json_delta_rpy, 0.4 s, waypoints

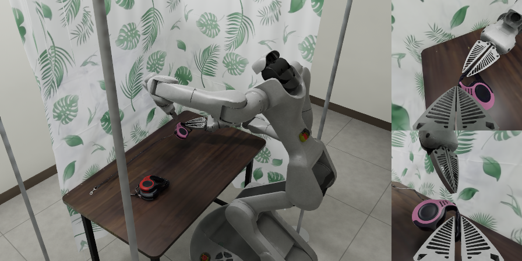R 533 -140 99, 87 45 -20, 49 -84 23, 11. L 576 -82 156, 2 -50 -87, -95 26 -18, 0. Camera -562 1275 1283, 49 -66 -56, -81 -59 0

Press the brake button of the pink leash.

{"right": {"position": {"x": -11.2, "y": 5.5, "z": 1.9}, "rotation": {"roll": 0.1, "pitch": -1.8, "yaw": 0.8}, "grip": 0.00}, "left": {"position": {"x": 1.8, "y": -4.0, "z": -8.1}, "rotation": {"roll": 0.6, "pitch": 0.0, "yaw": -0.5}}}
